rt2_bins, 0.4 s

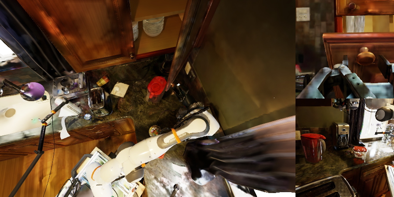R 733 -90 578, 36 93 -1, 2 1 100, 50. Camera 291 -193 1324, 34 23 -91, 57 -82 0

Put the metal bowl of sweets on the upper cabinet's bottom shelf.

0 128 128 128 128 128 128 101
